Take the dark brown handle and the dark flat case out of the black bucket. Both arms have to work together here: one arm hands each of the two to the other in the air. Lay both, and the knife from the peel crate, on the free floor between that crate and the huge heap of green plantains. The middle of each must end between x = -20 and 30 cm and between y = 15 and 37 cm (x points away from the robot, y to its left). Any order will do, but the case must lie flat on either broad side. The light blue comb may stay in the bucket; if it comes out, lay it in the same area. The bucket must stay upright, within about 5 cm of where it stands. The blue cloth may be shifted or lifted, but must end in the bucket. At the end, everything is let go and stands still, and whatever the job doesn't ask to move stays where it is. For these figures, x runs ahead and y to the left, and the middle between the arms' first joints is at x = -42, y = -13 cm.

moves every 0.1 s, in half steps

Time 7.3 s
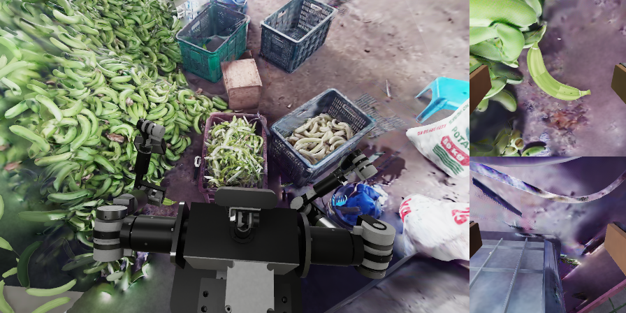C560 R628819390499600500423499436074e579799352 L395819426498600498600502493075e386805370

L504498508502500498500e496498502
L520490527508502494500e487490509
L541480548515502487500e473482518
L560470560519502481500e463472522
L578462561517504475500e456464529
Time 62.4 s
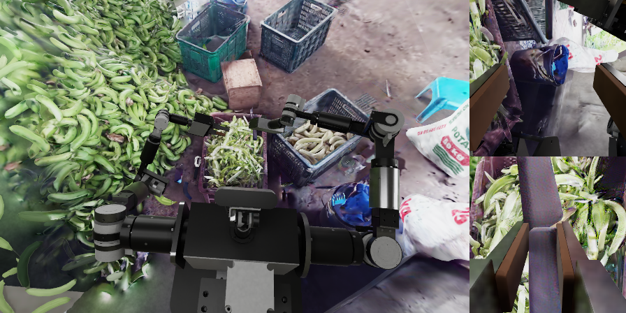C560 R526774445464581547593537506016e630691383 L492763431594534494533407484052e391794382

R460452440506516528500 L582500459500502492500
R471468458503510520500 L556500471
R487486481501506510500 L527500486
R498496496e496488494 L508500496
L500502500
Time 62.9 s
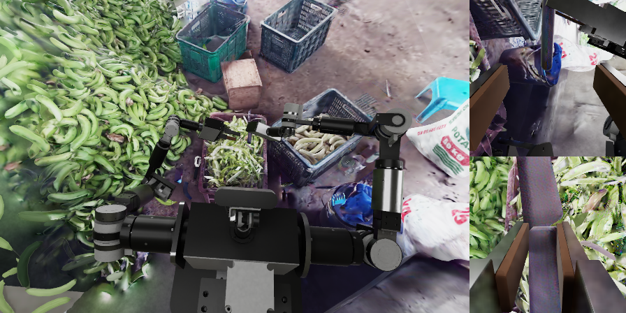C560 R520767435457573552586552499016e630683379 L505762425595531493530406484052e399797379

hold
hold
hold
L514506499500500498494
L526510496500498498494
L544518493500498500494
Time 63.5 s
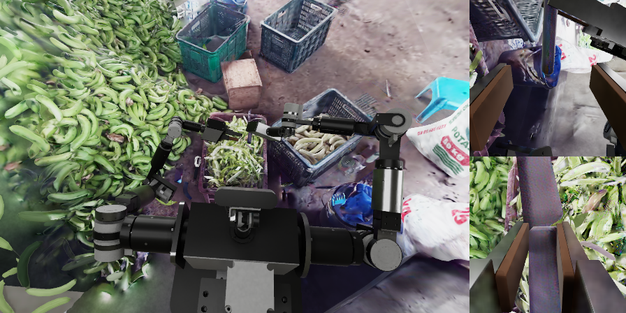C560 R520767435457573552586551499016e630683379 L509764424595530494529406484047e401798378

L558522492500500500495
L554520493
L544516495
L530510498e500494506
L520506499e489492509
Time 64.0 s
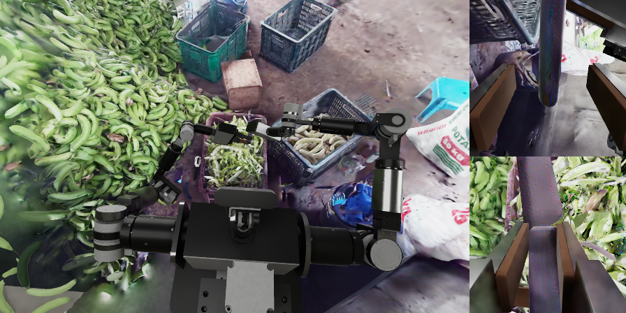C560 R520767435457573552586551499016e630683379 L521768423595530494529405484044e407799377

L508504500500500502494
L502502500500500500494
L500500500500500500488
L498500500500500500488
L498500500500500500488
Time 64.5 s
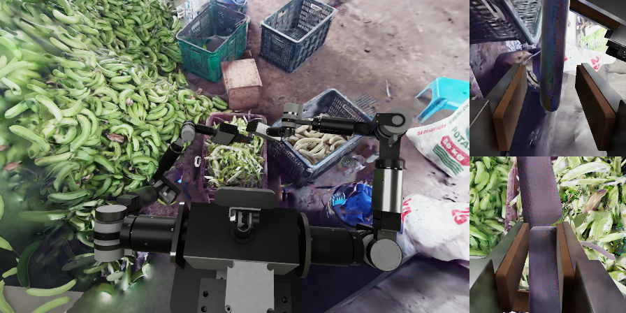C560 R520767435457573552586551499016e630683379 L521769423595530494529406484030e406798378

L500500500500500500488
L500500500500500500488
L500500500500500500489
L500500500500500500491
L500500500500500500493
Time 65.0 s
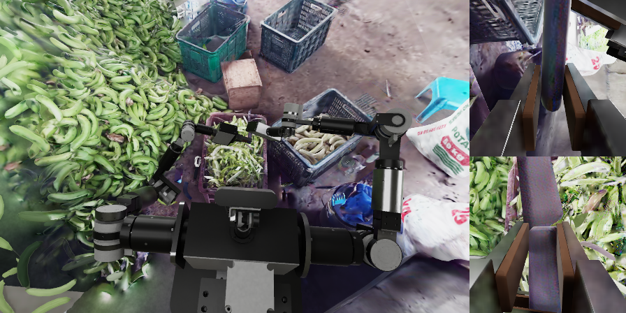C560 R520767435457573552586552499016e630683379 L521769423595530494529406484012e406798378

L500500500500500500493
L500500500500500500495
L500500500500500500495
L500500500500500500504
hold
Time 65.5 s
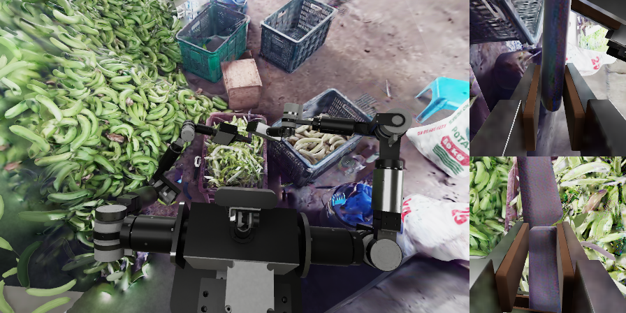C560 R520767435457573552586551499016e630683379 L521769423595530494529406484012e406798378

hold
hold
R500500500500500500525
R500500500500500500525
R500500500500500500510
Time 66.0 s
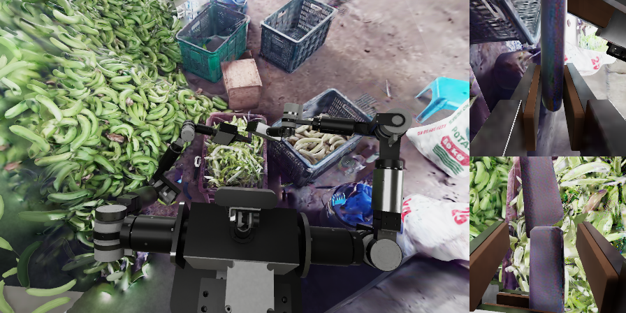C560 R520767435457573552586552499040e630682379 L521769423595530494529406484012e406798378

hold
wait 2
R506490494
R511482485
R520464475 L480498507
R528448466 L459496515500500502500
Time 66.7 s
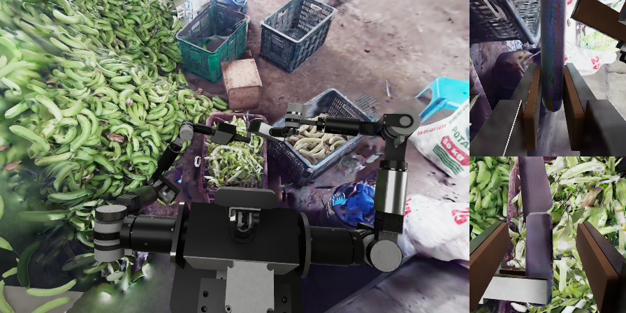C560 R523761431457574552586551498040e634679376 L518768424595531494529406485012e404798378

R534438460 L426492529500500504500e441482520
R537434456 L400490538500500506500e425476523
R530448466 L390496539501498512500
R521464477 L390502533499498516500
R509482489 L387516523499496524500
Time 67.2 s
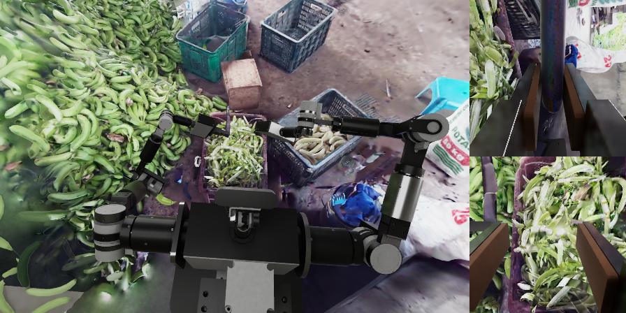C560 R531749422457573552586552498040e642670368 L491769432591541494540410485012e386791383

R502494498 L387528517498494532500
L387532515498496536500
L387530515498496536500
L385530513498496534500
L385532513498496534500
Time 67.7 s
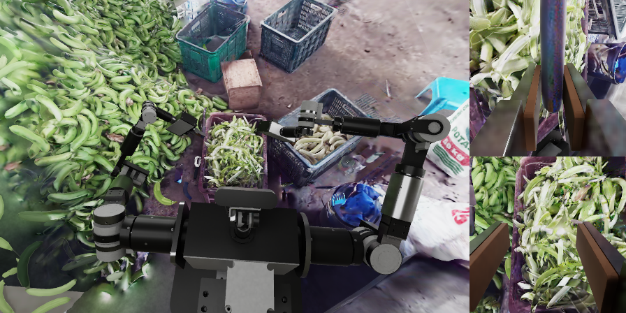C560 R531748422457573552586552498040e643670368 L460778435573569496568427489012e367780387

L387532513498494536500
L387532513498494536500
L406550510498496534500
L426568509498496530500
L454592503500496526500
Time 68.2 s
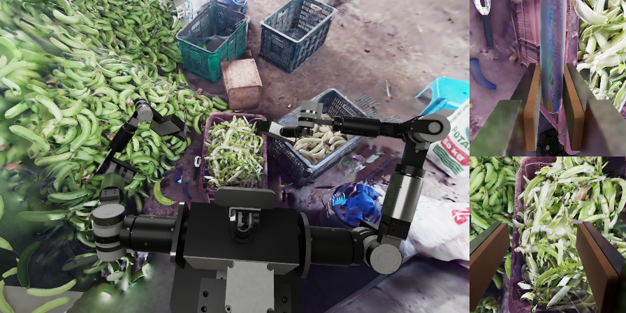C560 R531748422457573552586552498040e643670368 L436792438548588497587452494012e356773386

L474610500499496524500
L482618495499498524500
L484618495499498524500
L484618497499496524500
L484618497499496524500
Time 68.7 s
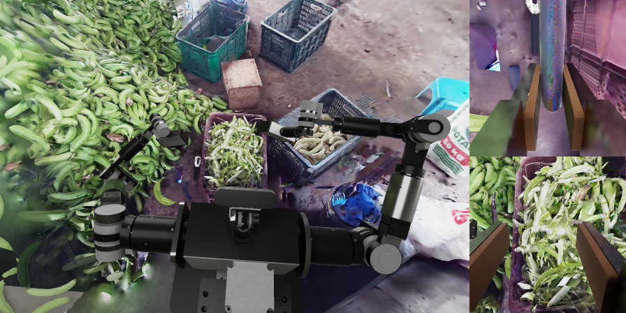C560 R531748422457573552586552499040e643670368 L431820438529596499596471497012e357781382

L488618495499496520500
L490618495499498516500
L494620492499498514500
L498618494499498512500
L500618494499500510500
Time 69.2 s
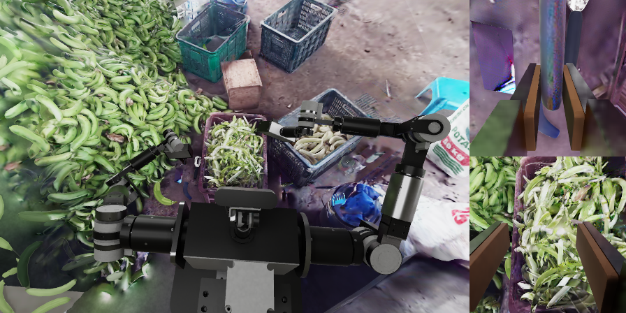C560 R531748422457573552586552499040e643670368 L429855438513599499599487500012e362792376

L500618494501500510500
L500606492500498508500
L500590494498498506500
L500566496
L500548498e521524485
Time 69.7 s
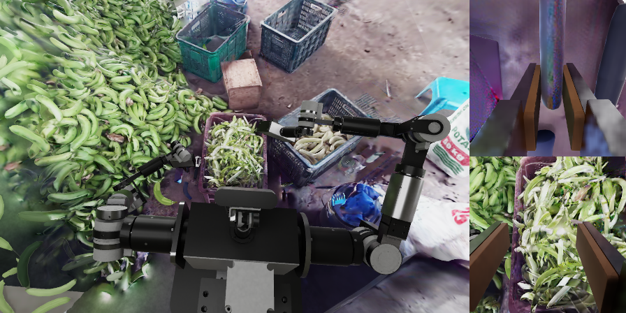C560 R531748422457573552586552499040e643670368 L428878437508600499600492501012e368799373

L500532498e517520485
L502520498
L500510500
hold
hold
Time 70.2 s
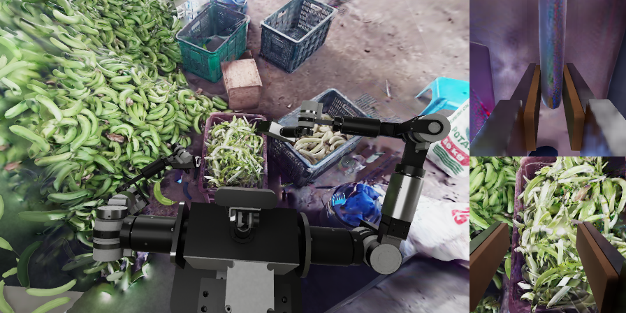C560 R531748422457573552586552499040e643670368 L429882437508600499600492501012e370801371

hold
L500500500500500500522
L500500500500500500522
L500500500500500500509
hold
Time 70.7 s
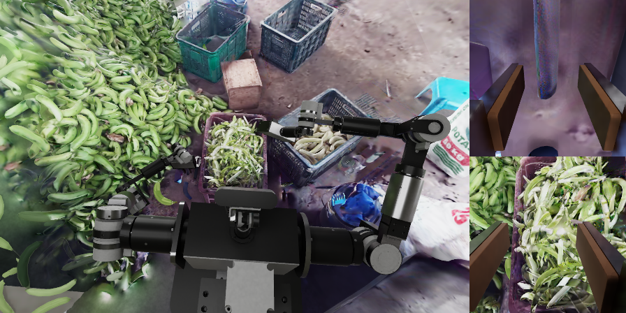C560 R531748422457573552586552499040e643670368 L429882437508600499600492501033e370801371

hold
hold
L500492500
L500484500
L500460504
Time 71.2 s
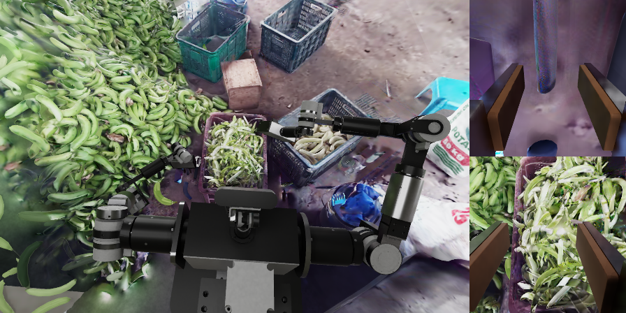C560 R531748422457573552586552499040e643670368 L429879436508600499600492501033e370800372

L500440506
L500424508
L500414508
L500410508
L500410508
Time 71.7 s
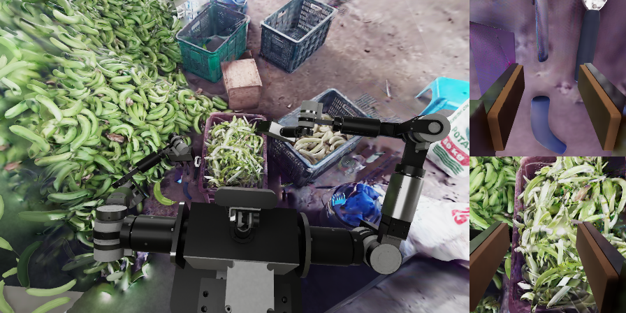C560 R531748422457573552586552499040e643670368 L429858438508600499600492501033e367795376

L500430506
L500452506
L500476504
L500494502
hold
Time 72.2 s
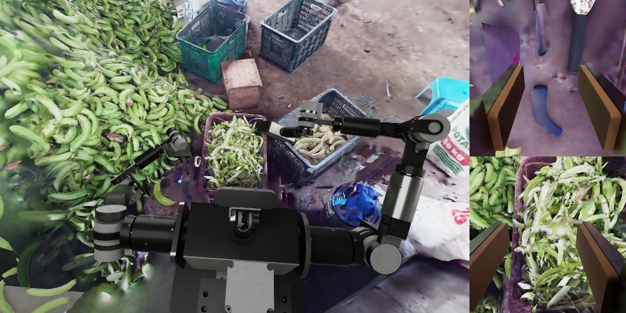C560 R531748422457573552586552499040e643670368 L429850438508600499600492501033e366791379

hold
hold
hold
hold
hold
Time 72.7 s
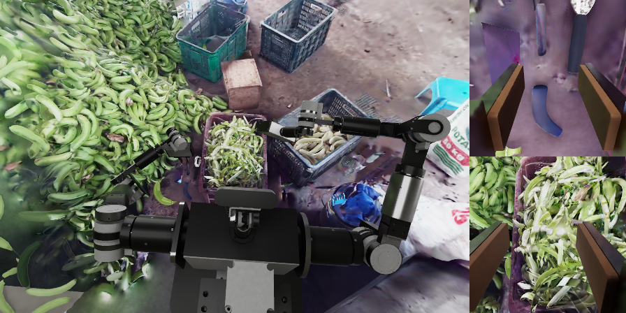C560 R531748422457573552586552499040e643670368 L429850438508600499600492501033e366791379

hold
hold
hold
hold
hold
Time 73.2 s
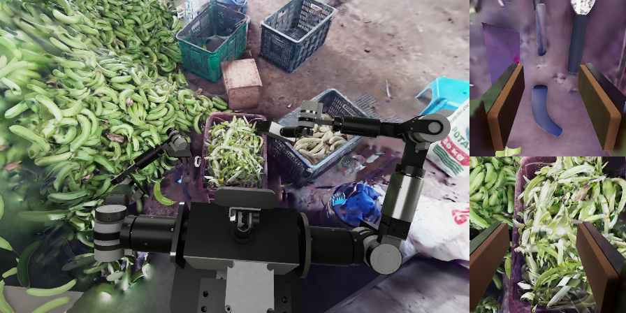C560 R531748422457573552586552499040e643670368 L429850438508600499600492501033e366791379

done
